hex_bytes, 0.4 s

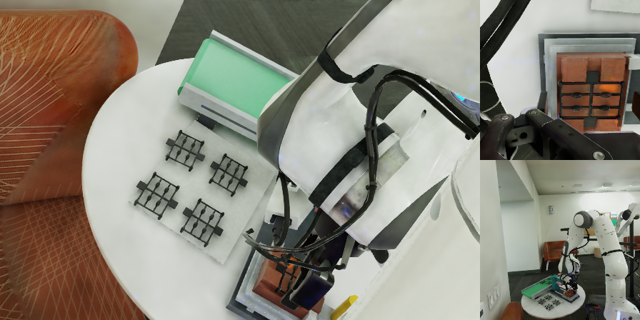R 358 639 433, 1 100 0, 34 0 94, 85. Camera 702, 30 69 66, 92 -40 0

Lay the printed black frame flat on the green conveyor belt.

7FB800800800800800097
